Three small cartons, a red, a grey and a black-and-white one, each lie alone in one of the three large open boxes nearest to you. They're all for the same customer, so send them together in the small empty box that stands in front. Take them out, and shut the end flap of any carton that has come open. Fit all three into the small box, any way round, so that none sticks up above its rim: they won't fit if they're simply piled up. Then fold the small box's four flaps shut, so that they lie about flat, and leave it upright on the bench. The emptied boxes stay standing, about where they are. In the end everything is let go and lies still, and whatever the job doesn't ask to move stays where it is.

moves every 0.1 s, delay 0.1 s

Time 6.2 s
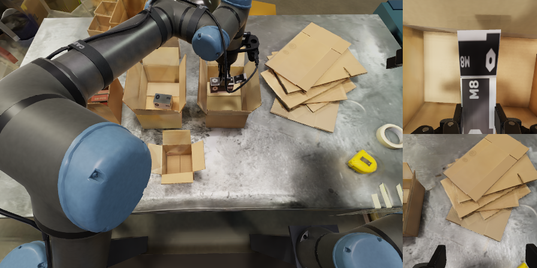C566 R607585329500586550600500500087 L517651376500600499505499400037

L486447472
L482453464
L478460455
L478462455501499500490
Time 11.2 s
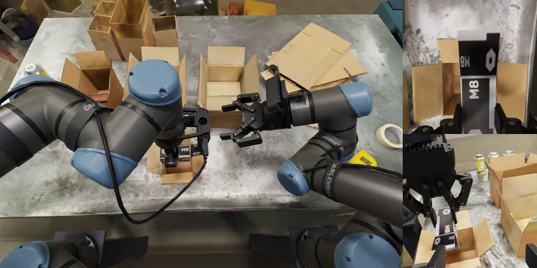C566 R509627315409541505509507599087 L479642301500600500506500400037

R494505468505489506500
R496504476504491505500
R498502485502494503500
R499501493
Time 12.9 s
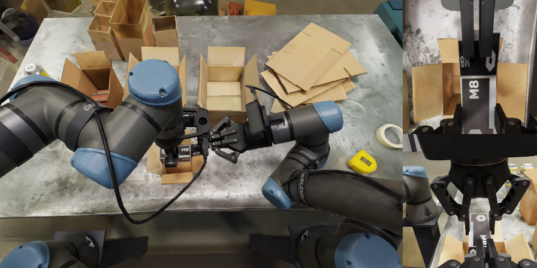C566 R497632303406534493493500600003 L479642301500600500506500400037

R499516500
R499517500
R499514500
R498514500
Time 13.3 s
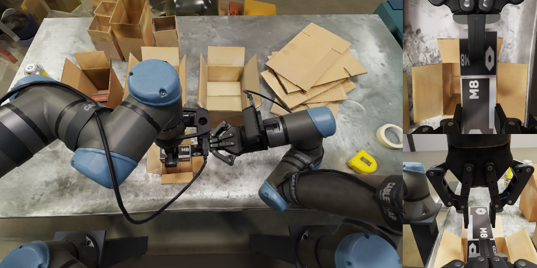C566 R496637303406534494494500600000 L479642301500600500506500400037

R497514500
R496517499
R497511500
R494510499
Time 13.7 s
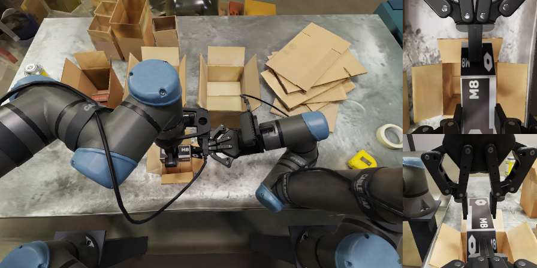C566 R495642303406534494494500600000 L479642301500600500506500400037

R491509500
R491509499
R493505500
R494502499
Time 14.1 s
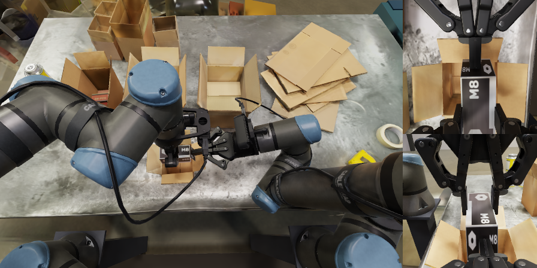C566 R492645303406534494494500600000 L479642301500600500506500400037

R495501500
R496501500
R498500501
hold
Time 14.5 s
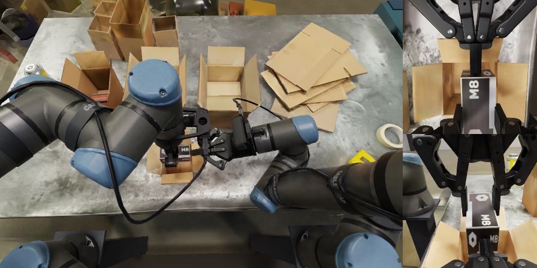C566 R491646303406534494494500600000 L478642301500600500506500400037

R509490501
R519481502
R534466503
R540459503
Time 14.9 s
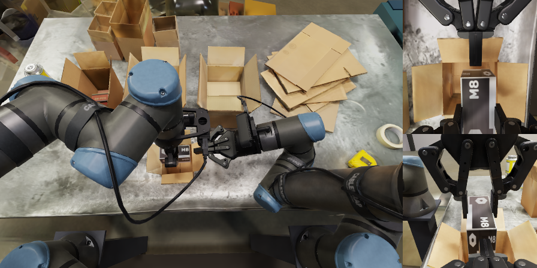C566 R495642303406535494494500600000 L478642301500600500506500400037

R544455505501500500540
R543457506501500500540
R543459507500500500540
R543458507500500501540
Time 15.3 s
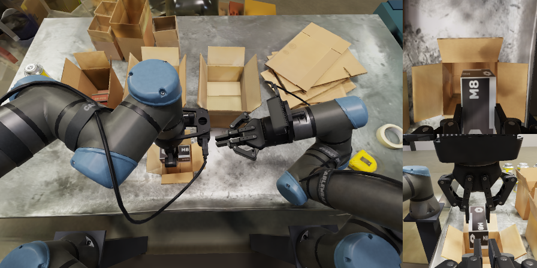C566 R510627304406535494493500600018 L478642301500600500506500400037

R543458507500500501540
R543457508501500500540
R543458508501500500540
R543458508501500500528
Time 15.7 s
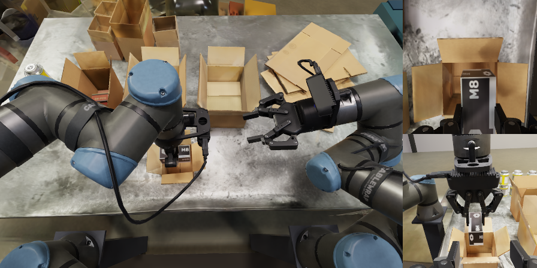C566 R526612307406535493493500600065 L479642301500600500506500400037

R528473504500500501516
R512487501500500500505
hold
hold
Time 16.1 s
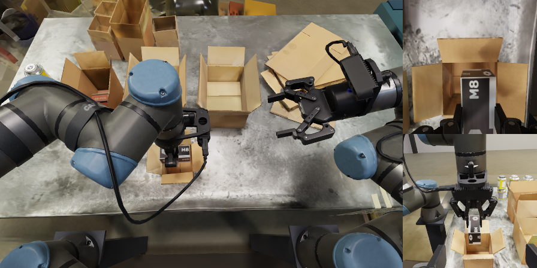C566 R535603308406534493493500600087 L479642301500600500506500400037

hold
hold
L500506500496500499490
L500512499493500499490
L499517499491500499490
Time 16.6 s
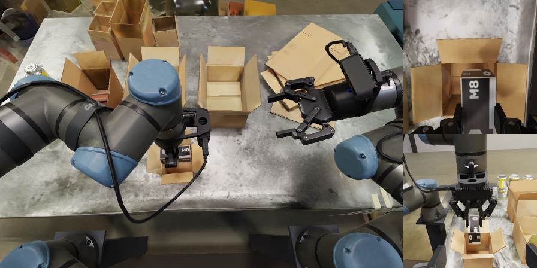C566 R535603308406535494493500600087 L479643301501600498506497400037

L498517499491500500490
L498517500491500499490
L499511500494500500490
L499511500
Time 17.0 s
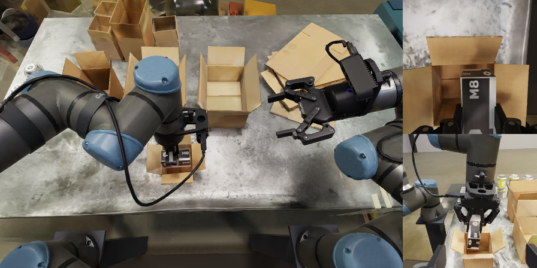C566 R535603308406535494493500600087 L478649301501599487506487401037

L499513500
L499517500
L499518500
L499518499
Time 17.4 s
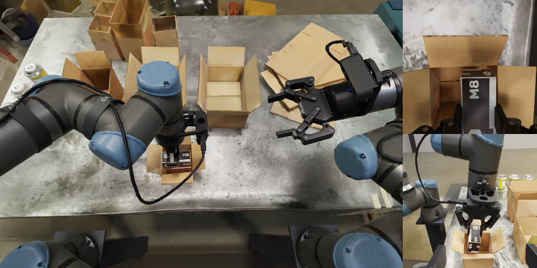C566 R535603308406535494493500600087 L478654301501599486506486401037

L499518499
L499516499
L499516500
L499517500
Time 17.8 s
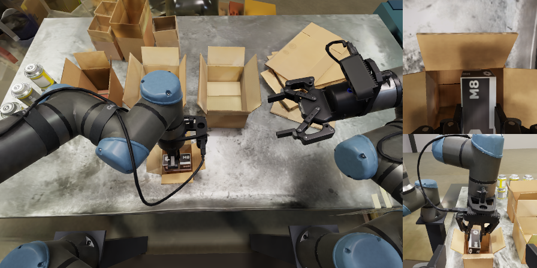C566 R535603308406535494493500600087 L478659301501599486506486401037

L499518500
L499518499
L499518499
L499518499
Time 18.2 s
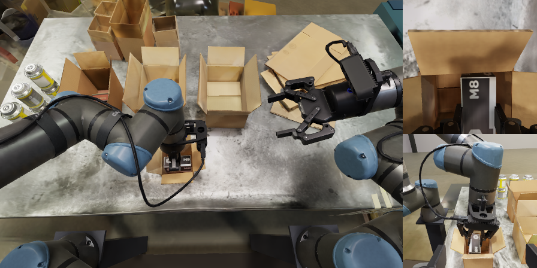C566 R535603308406535494493500600087 L478665301501599486506486401037

L499516500
L499515500
L499514500
L499511499
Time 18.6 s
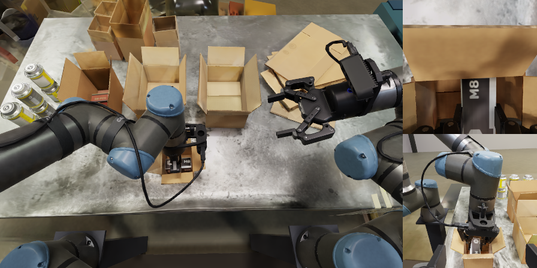C566 R535603308406535494493500600087 L478670301501599486506486401037

L499508499
L499505499
L499505499
L499503499500500500514
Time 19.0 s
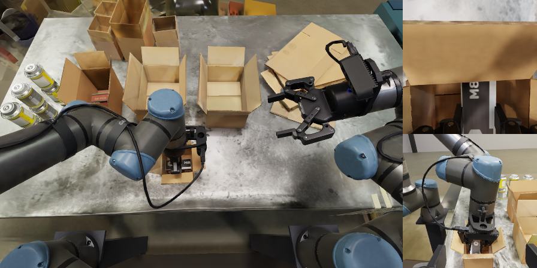C566 R535603308406535494493500600087 L478672301501599486506486401037

L499502499500500500507
L499501500500500500507
hold
hold
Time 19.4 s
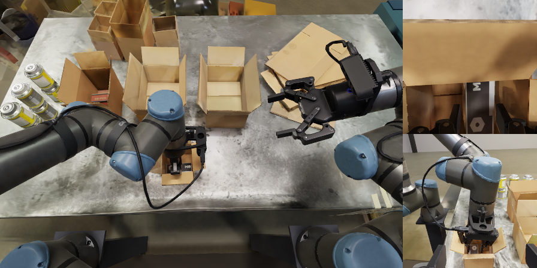C566 R535603308406535494493500600087 L478673301501599486506486401043

hold
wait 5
L500494500
L500488501
L500472504
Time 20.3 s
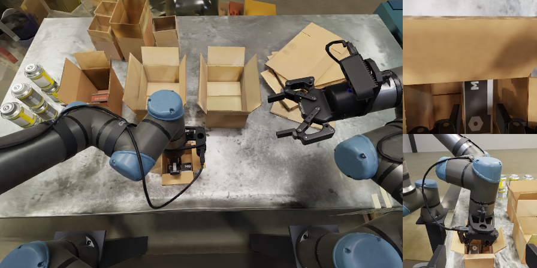C566 R535603308406535494493500600087 L478672301501599485506485401043

L500462507
L497447509506494501514
L493440510512488502514
L478444519513488502513
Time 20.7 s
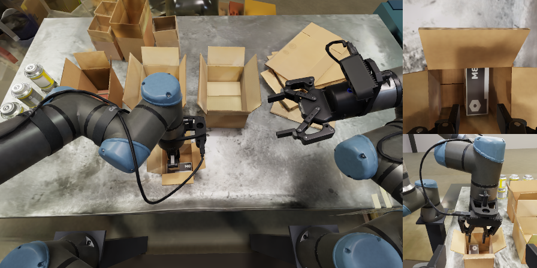C566 R535603308406535494493500600087 L477658303501599489510489401051

L466454528509492501500
L457462535504497501500
L457462536
L456463536
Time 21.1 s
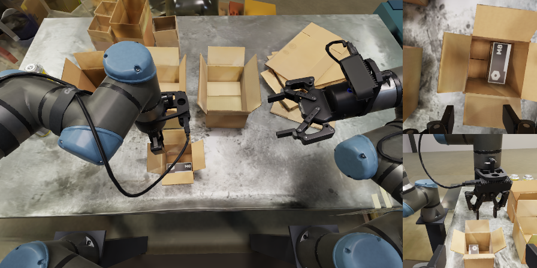C566 R535603308406535494493500600087 L463640314499600499519499402058

L455463536
L456463535
L456463535
L456464536
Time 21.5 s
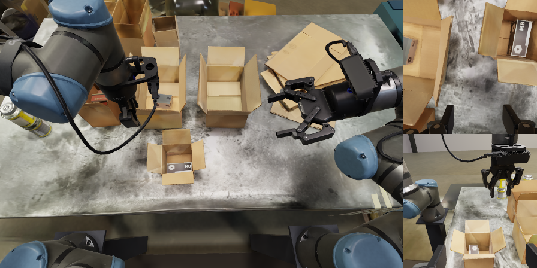C566 R535603308406535494493500600087 L449628326499600499519500402058

L456464536
L457464536
L457464535
L456464535
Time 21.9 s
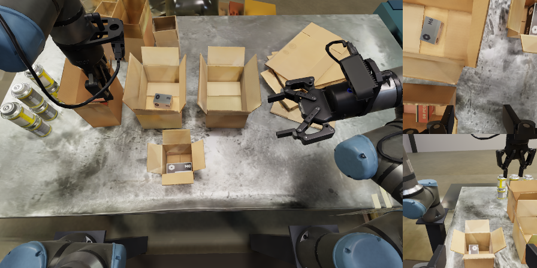C566 R535603308406535494493500600087 L433616339499600499519500402058

L456464535
L472477523
L489490510
hold
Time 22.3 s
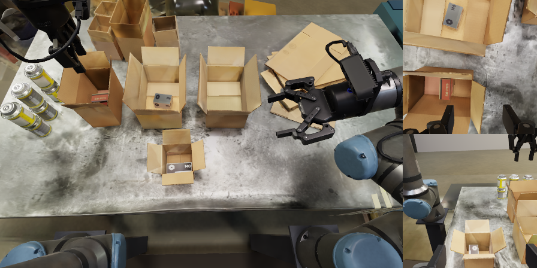C566 R535603308406535494493500600087 L420605350499600500519500402058

hold
L498507505
L490528518500501498500
L479558533500502497500
L468584542500504496500
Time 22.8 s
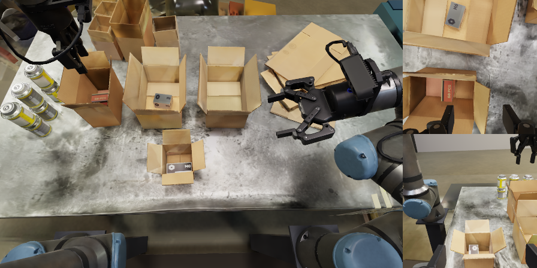C566 R535603308406535494493500600087 L419611354501600500518500402058

L462599541500504496500
L459603533500504496500
L462597522501503496500
L469579511501503497500
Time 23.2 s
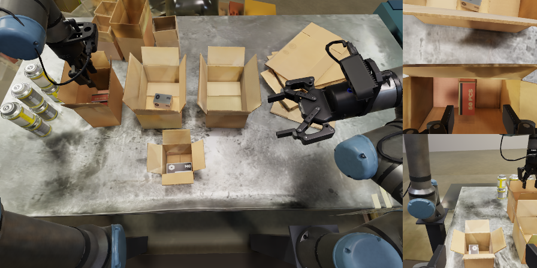C566 R535603308406535494493500600087 L404650369506600500513499401058

L481551505501502498500
L491523501
L498506500
hold
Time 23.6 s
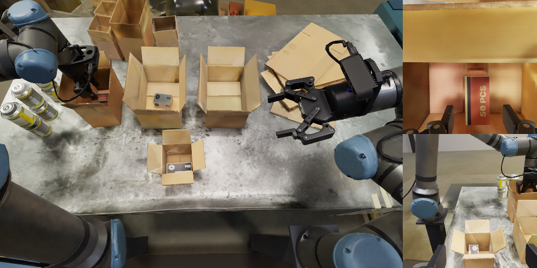C566 R535603308406535494493500600087 L399663370508600501511500401058

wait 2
L500506501
L501512501
L502515500
L503515500
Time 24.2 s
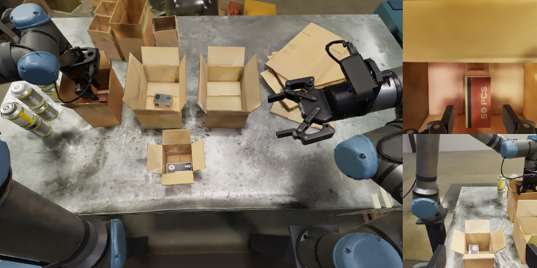C566 R535603308406535494493500600087 L399666370508600501511500401058

L503515500
L502512500
L501509500
L501507500
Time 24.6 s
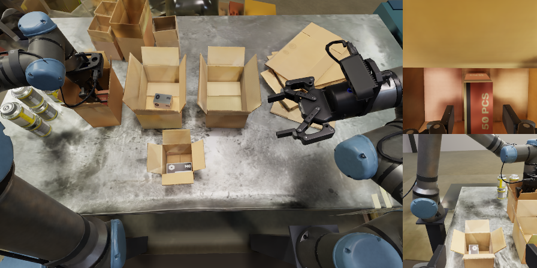C566 R535603308406535494493500600087 L400670370508600501511500401058

L501507500
L501506499
L501504500499500500462
L501502500499500500462
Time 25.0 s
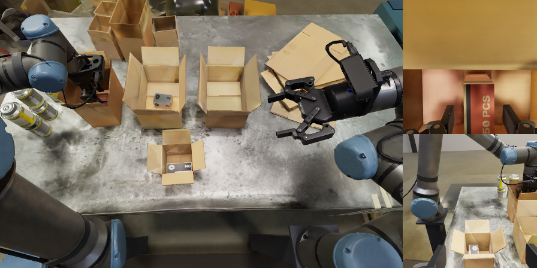C566 R535603308406535494493500600087 L400672370508600501511500401056

L501500500500500500464
L500500500500500500482
L500500500500500500487
L500500500500500499487
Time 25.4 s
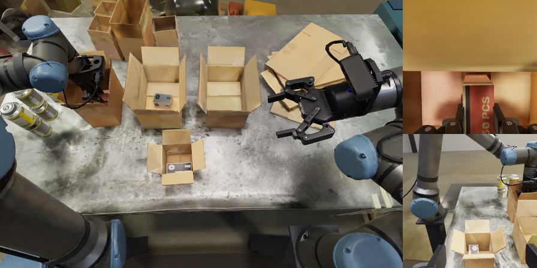C566 R535603308406535494493500600087 L400673370508600501511500401033

L500500500500500500487
hold
hold
hold
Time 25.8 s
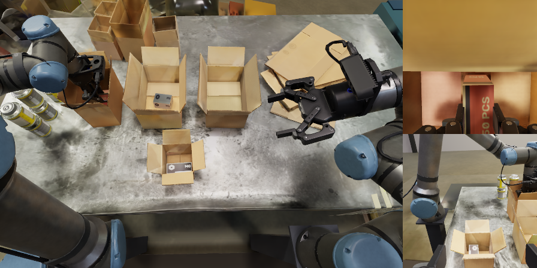C566 R535603308406535494493500600087 L400673370508600501511500401033

hold
L499490500
L499480500
L497458500
L495444500
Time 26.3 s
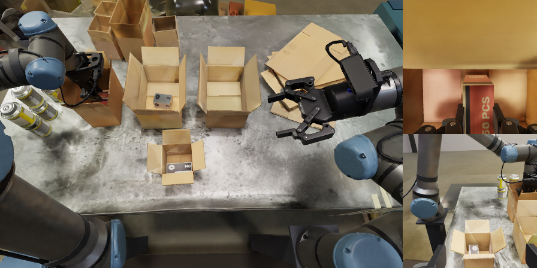C566 R535603308406535494493500600087 L400668370508600500511499401033

L495435501
L497435501
L499436500
L500435500
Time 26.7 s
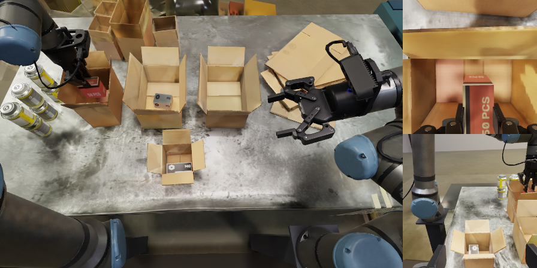C566 R535603308406535494493500600087 L399643370508600500511499401033

L507438495509502501490
L513439491516504501490
L527448481518505501490
L534454476514504501490
